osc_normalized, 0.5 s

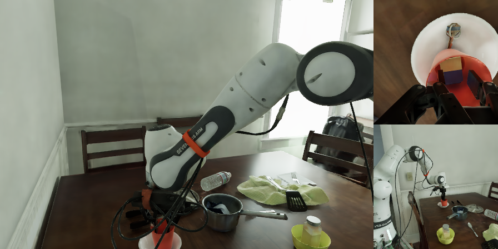R 664 52 75, 1 -7 -100, 86 50 -3, 37. Camera 185 565 578, 60 -77 -22, -79 -62 3

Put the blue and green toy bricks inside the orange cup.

[-0.002, 0.039, 0.566, 0.000, 0.000, 0.000, 0.14]
